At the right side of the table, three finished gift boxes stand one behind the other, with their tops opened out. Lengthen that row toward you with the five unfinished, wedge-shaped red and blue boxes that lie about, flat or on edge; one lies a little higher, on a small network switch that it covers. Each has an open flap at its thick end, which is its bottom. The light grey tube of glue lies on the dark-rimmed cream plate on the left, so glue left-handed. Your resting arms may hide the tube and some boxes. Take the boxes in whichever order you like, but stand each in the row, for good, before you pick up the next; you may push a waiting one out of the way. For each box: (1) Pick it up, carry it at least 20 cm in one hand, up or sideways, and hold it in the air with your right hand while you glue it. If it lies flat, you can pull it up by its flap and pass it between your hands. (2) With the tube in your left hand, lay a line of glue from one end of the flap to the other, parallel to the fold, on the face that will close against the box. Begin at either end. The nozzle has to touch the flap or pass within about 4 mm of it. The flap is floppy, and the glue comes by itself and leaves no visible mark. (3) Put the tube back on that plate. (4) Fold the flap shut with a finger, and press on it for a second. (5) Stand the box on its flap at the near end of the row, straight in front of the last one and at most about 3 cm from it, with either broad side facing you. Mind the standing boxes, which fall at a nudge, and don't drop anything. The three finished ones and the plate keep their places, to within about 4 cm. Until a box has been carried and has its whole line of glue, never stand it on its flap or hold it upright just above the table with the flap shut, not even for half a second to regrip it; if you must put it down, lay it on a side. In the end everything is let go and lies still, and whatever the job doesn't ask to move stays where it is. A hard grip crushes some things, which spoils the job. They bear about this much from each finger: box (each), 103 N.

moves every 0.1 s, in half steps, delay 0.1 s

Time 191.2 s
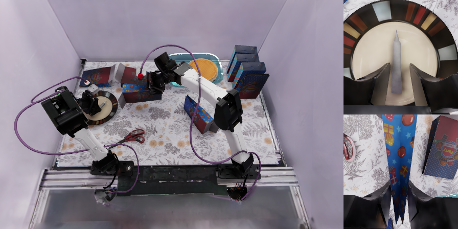C561 R474695392427568508496484599025 L402729391548568556578496437043

R500506500 L531394493513506499515
R500506500 L549404484515510493515
R500506500 L564408475515512491511
R500506500 L574412468516512488515
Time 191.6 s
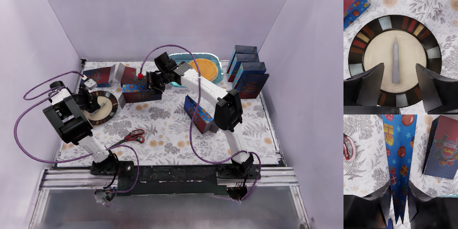C561 R474695392427568508496484599025 L404715390546566559578502437062

R500506500 L583418463516514488514
R500504500 L589424462515514486511
R500504500 L570446473510512486500
R500504500 L569444474510512486514
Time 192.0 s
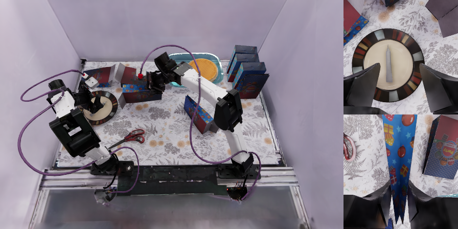C561 R474695392427568508496484599025 L413701384548560564575509435076

R500504500 L568442472509510488514
L574434468512512488511
L564444475510510489500
L557448479510510489500
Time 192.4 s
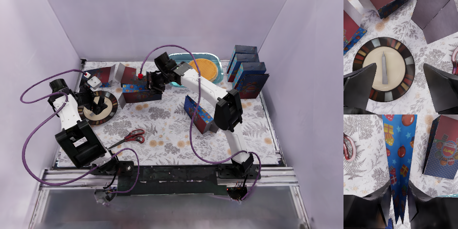C561 R474695392427568508496484599025 L420693380550556566573513433090

L552460482507508489500
L551460483507508489500
L548458482508508490500
L543462485506508491500
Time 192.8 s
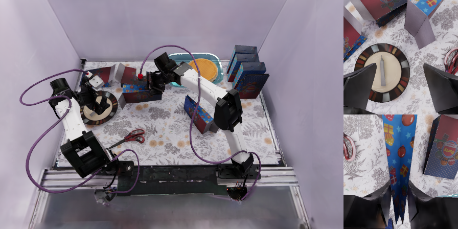C561 R474695392427568508496484599025 L423688378551554567573515433090

L536474490504508491500
L535480492504510491500
L535482495504510491500
L537482496505510492500
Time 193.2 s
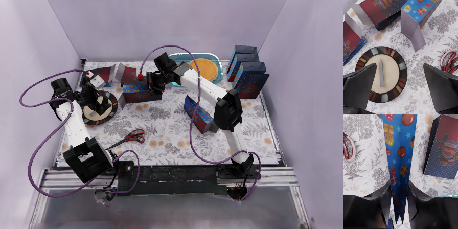C561 R474695392427568508496484599025 L426685377552552568572516433090

L539482495505510492500
L539482495505510492500
L531486497503508493500
L526490500503508493500
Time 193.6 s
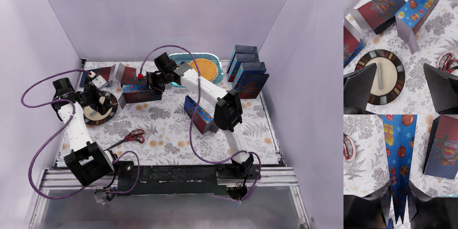C561 R474695392427568508496484599025 L430683376553551568571516432090

L520492502503506493500
L515494502503506493500
L514492503504506495500
L514492503504506495500
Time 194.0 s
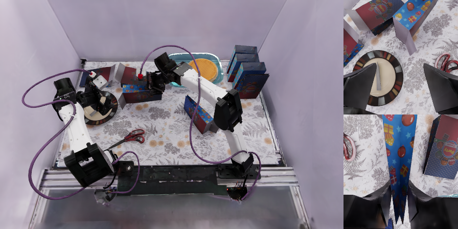C561 R474695392427568508496484599025 L430684376554551567571515432090

L514492503505506497500
L511494503503506498500
L507496503
hold
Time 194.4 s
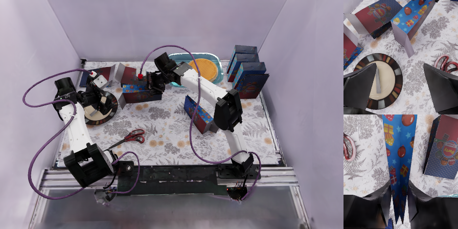C561 R474695392427568508496484599025 L432683376556549567570515430090

hold
hold
hold
L501506521504496502500
L505512539507494503500
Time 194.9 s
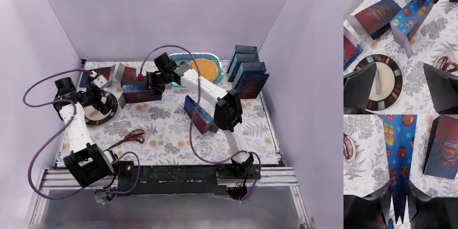C561 R474695392427568508496484599025 L432682376557548566569515430090

L524532546504496502500
L533548546498498501500
L512544542497496502500
L486532542498492504500
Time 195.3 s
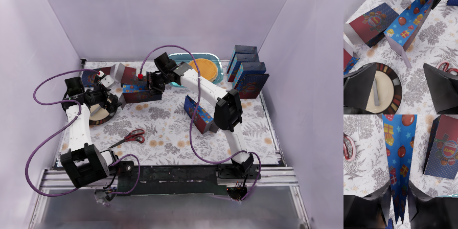C561 R474695392427568508496484599025 L441688381562547563565514425090

L454514547499488506500
L441502548500486507500
L437490558501486506500
L442476566505488509500
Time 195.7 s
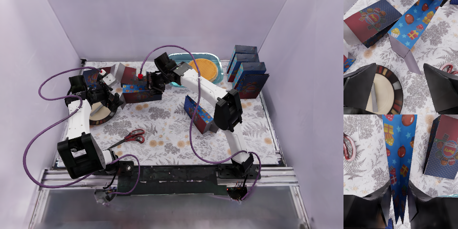C561 R474695392427568508496484599025 L436691387561548563568510427090

L458476550508490509500
L473478547508492509500
L482482544506492510500
L486482546505492509500
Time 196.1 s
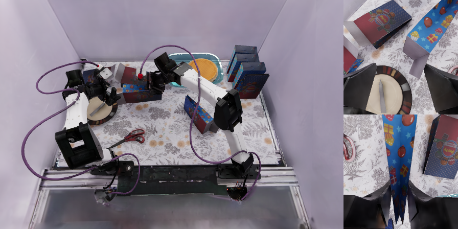C561 R474695392427568508496484599025 L434690392560548564568511428090

L493484542504492507500
L499484536505492509500
L500484531505492509500
L500484526504492507500
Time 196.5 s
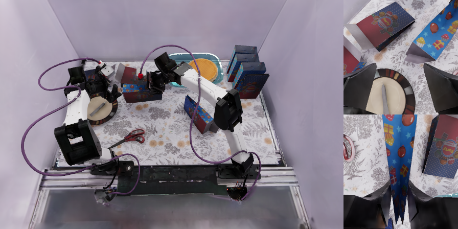C561 R474695393428568509497484599025 L435690396559548564568513428090

L500486523503492505500
R495500496 L504486521505494504500
R494500494 L509486518505496504500
R493498493 L508486516
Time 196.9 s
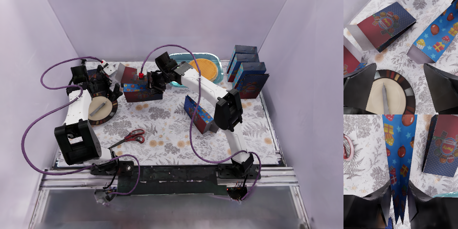C561 R475695394428569509498484599025 L436690397557550565569514429090

R492498491 L507486515
R490498492 L506484513
R490498492 L506484513
R490498492 L506484513
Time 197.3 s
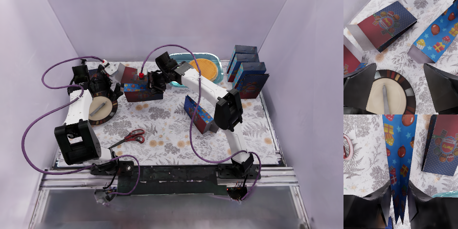C561 R476695394428569510498484599025 L436690397557550565569514429090

R490498492 L506484513
R490496492 L505482511
R490496492 L505482511506500499500
R490496492 L505482511506502499500
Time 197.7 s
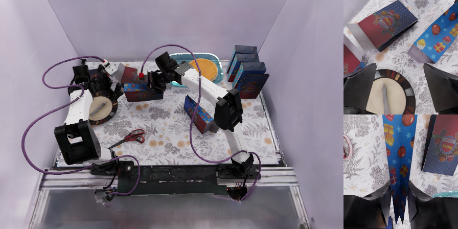C561 R476696394428569510498484599025 L436690398556551566570514430090

R490496492 L505482511506502499500
R490496492 L505482511506502499500
R490496492 L505482511506502499500
R492496491 L505482511506502499500
R490496492 L505482511506502499500
R490496492 L505482511506502499500
R492496491 L505482511506502499500
R490496492 L504482510506502499500
R490496492 L505482511506502499500
R490496492 L505482511506502499500
R490496492 L494484506506504499500
R490496492 L487484501506508499500
R514502503503500493490 L464484503506506499500
R534506514507506484490 L443482502506504499500
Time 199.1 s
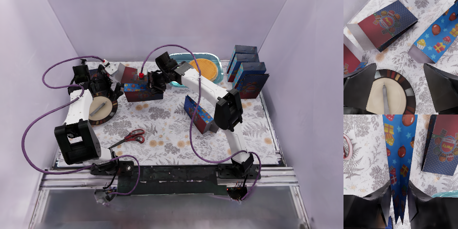C561 R475696394428569509497484599025 L436690398557550565569514429090

R563498527513514475490 L438484503
R597486551519524470490 L443496495
R612476567523532469490 L460506489497500502500
R625456569527534467490 L473510486
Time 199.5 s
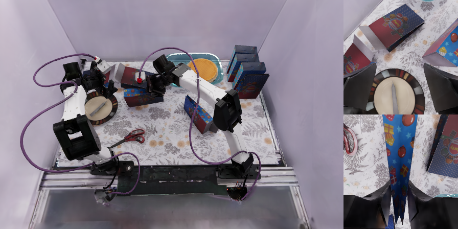C561 R476698390433574507492483598025 L429687400557547567569516430090

R637434570529536468490 L479510485
R619428560526532474490 L482508485494498501500
R621412559530532477490 L481508488494498501500
R625406554532532476490 L481508488494496501500
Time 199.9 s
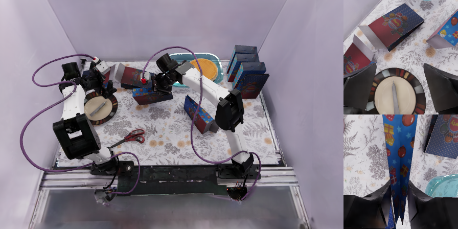C561 R487698394444581515495479598025 L429687400558547567568516429090

R610418549528530480490 L479508489494496501500
R623414547529530478490 L482508490
R632414546529532475490 L490506492
R617424541524530478490 L497504495
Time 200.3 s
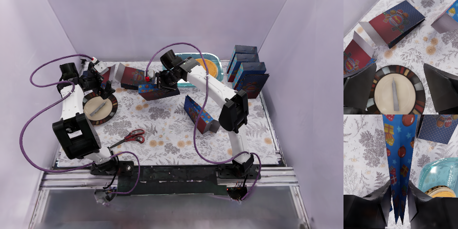C561 R495693396451584523497473596025 L427687399557548567569515430090

R600432537522526482490 L501504497
R610432533521526480490
R627428530524528474490
R647418529526530470490
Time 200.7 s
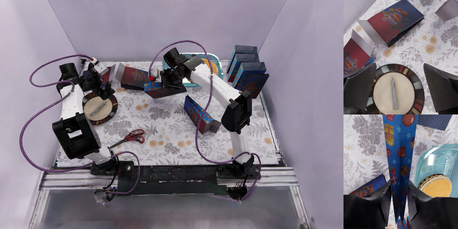C561 R503690396459587527498470595025 L427688398557549566569514429090

R630420528525528475490
R609430524521526480490
R615442519519526477490
R632446515517526471490
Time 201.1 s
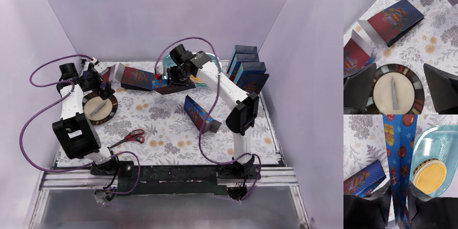C561 R511684397466588532499465594025 L427688398557549566569514429090

R651440513518528465490
R638440514519528470490
R615450511516526476490
R620462504513524471490
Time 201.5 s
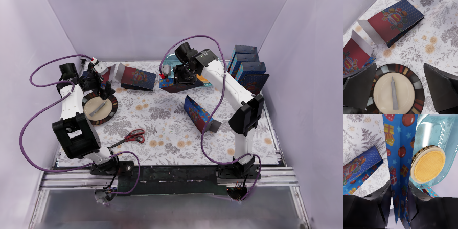C561 R521680397474589537499461592025 L427688398557549566569514429090

R637468500508524464490
R659464496509526457490
R643460499511526465490
R618460500511524472490
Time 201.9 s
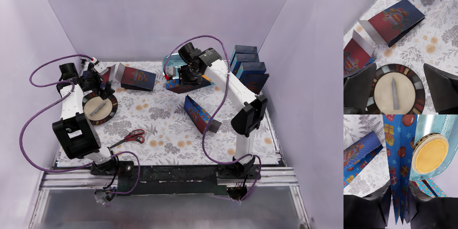C561 R528680396483592537497462593025 L426688399557549566569515429090

R619464495510522470490
R636472491507522463490
R658472485506524456490
R642468490507524463490
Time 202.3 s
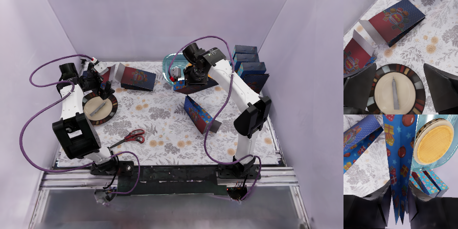C561 R536680395492593536495464593025 L426688399557549566569515430090

R643470487506524461490
R644476486503522456490
R651484482499522453490
R662488480497522450490
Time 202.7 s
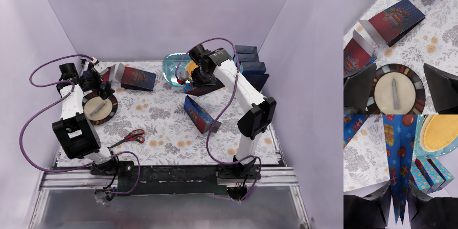C561 R549681393506594533494467594025 L426688399557549566569515430090

R663488479496522448490
R653486478497520450490
R653488481495520449490
R651492482492518446490
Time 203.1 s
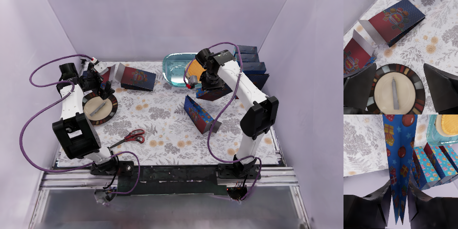C561 R562685392521594527492474596025 L426688399557549566569515430090

R645490483495518449490
R646494485492518446490
R646498490490516445490
R638496492491516447490
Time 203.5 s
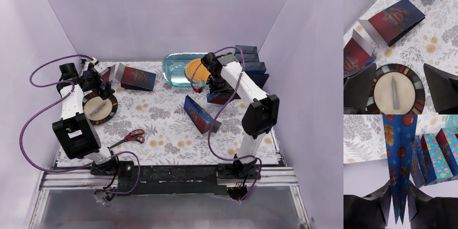C561 R575689390535592520492482598025 L426688399557549566569515430090

R639504501490516442490
R638512507488514439490
R630514509488512442490
R622510512490512445490
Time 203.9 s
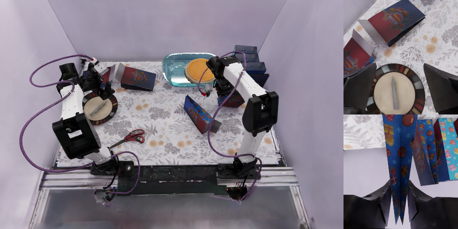C561 R586693391548587513493489599025 L426688399557549566569515430090

R611500512493512450490
R601494511495510454490
R594492508495510458490
R586488503496510460490
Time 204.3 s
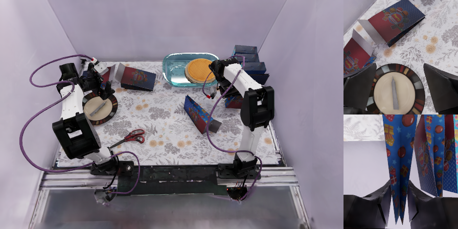C561 R594700395558581507494495600025 L426688399557549566569515430090

R578480497497508464490
R574482499498510466490
R572484498496510467490
R573488500496510467490
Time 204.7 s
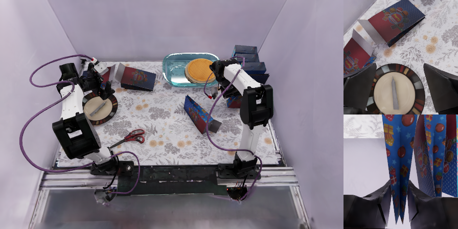C561 R596700396560579507494496600025 L426688399557549566569515430090

R575492503496510467490
R576494505496512467490
R578496504496512467490
R575496500496512467490
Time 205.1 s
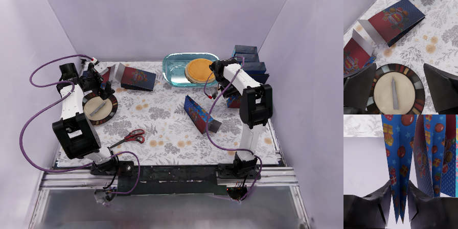C561 R596700397562579507493497600025 L426688399557549566569515430090

R576496498497514469490
R575496496497514469490
R575494496497514469490
R575496496497514469490
R575496496497514469490
R575496496498514471490
R575496496498514471490
R558496495496510479490
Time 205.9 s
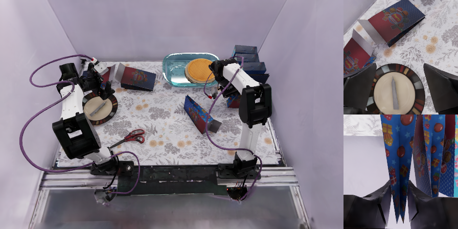C561 R596700397562578507492497600025 L426688399557549566569515430090

R539496495496508486490
R529488494496506490490
R518480496498504492490
R519470500500504493490
R525456503504506491490
R538462500503508486490
R552468496501510478490
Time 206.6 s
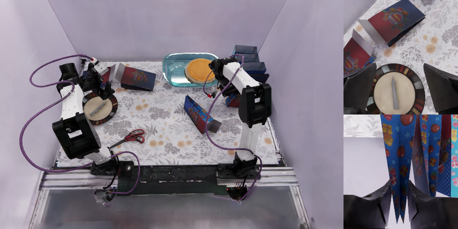C561 R594699399559580509492495600025 L426688399557549566569515430090

R565476488498510473490
R572476486497512469490
R572474486499512468490
R573476485499512468490
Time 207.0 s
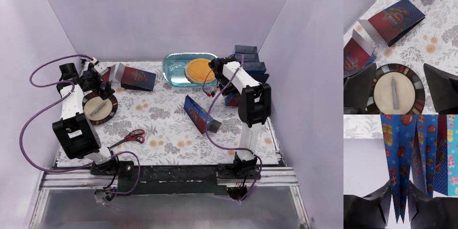C561 R594699399559580508492496600025 L426688399557549566569515430090

R577478483499512468490
R578480482496514467490
R583480482495514465490
R583482482495514465490
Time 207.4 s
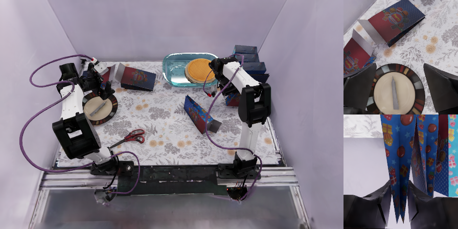C561 R595699399560579508492496600025 L426688399557549566569515430090

R580480481496514467490
R575480480496512470490
R572480479496512470490
R572480479496512470490
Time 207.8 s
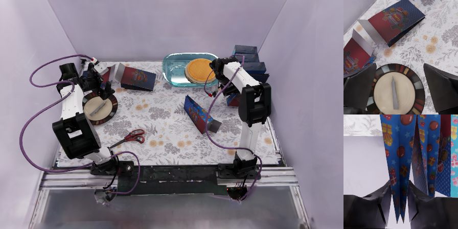C561 R597700400562578508493496600025 L426688399557549566569515430090

R572480479496512470490
R572480479496512470490
R572480479496512470490
R572480479496512470490
R571472478496512470490
R571464475493512469490
R571456475493512469490
R572448472493512469490
R570442473496512470490
R570436476497512472490
R561438481499510472490
R558440483499510472490
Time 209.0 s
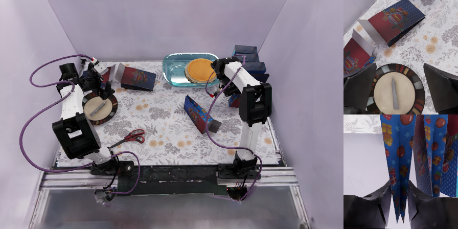C561 R598699398563578505494498600025 L426688399557549566569515430090

R558444483499510472490
R558446483499510472490
R559448485502510473490
R559450485502510473490
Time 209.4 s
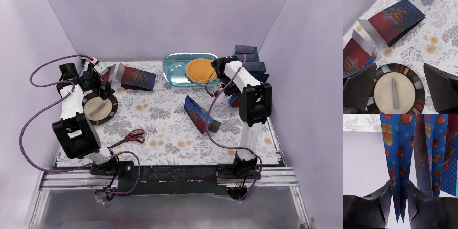C561 R599698398563577505494499600025 L426688399557549566569515430090

R553452486502508473490
R540456492502504477490
R522464498505500481490
R513472502505498485490
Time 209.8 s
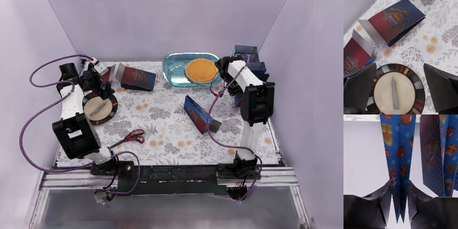C561 R604695396568573501498501600025 L426688399557549566569515430090

R508478502505500490490
R503484501504500495490
R500490500
R498494501
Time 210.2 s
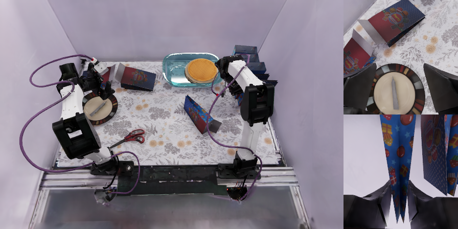C561 R606692396572569501498500600025 L426688399557549566569515430090

R498496501
hold
hold
hold
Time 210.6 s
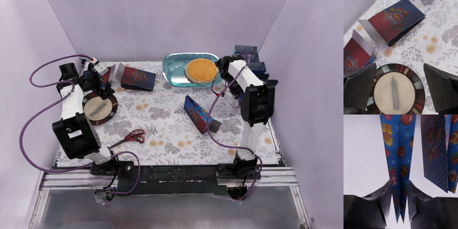C561 R606691396572569502498499600025 L426688399557549566569515430090

R498502501
R498504501
R498504501
R498504501
R498504501
R498504501
R498504501
R498510513503498498490
R498516523507498493490
R499528524507496493490
R501540521505496490490
R503550512501498490490
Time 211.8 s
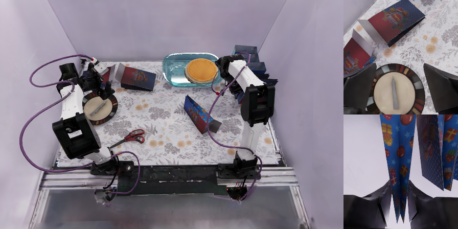C561 R606692398572569505498494600025 L426688399557549566569515430090

R503556505495498491490
R502550503495498491490
R502548503493498493490
R501550502492498491490
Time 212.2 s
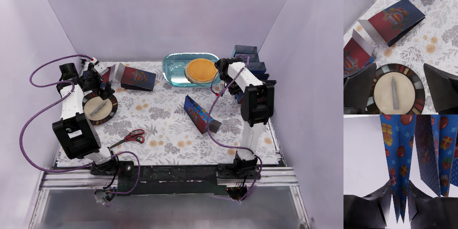C561 R606695399573568507498492600025 L426688399557549566569515430090

R501546502490498492490
R503548501490498492490
R502548499490498492490
R501550497489498493490
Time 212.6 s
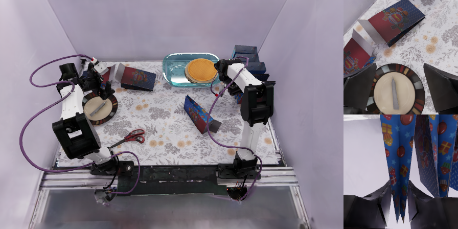C561 R606697399573568508498491600025 L426688399557549566569515430090

R502550496489498493490
R502546499489498493490
R502542496489498493490
R502538499489498493490
